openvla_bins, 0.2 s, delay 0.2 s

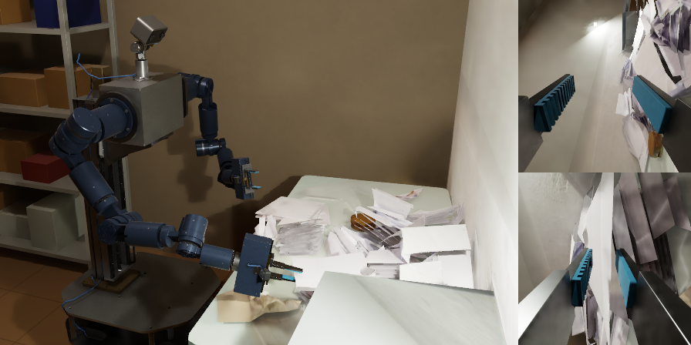R 102 277 1524, 98 21 -4, -19 94 27, 22. L -8 27 2103, 47 4 -88, 12 99 11, 55. Base. Camera 915, 0 -94 -34

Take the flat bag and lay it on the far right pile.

128 129 129 128 128 128 254 128 128 128 128 128 128 150 128 128 128
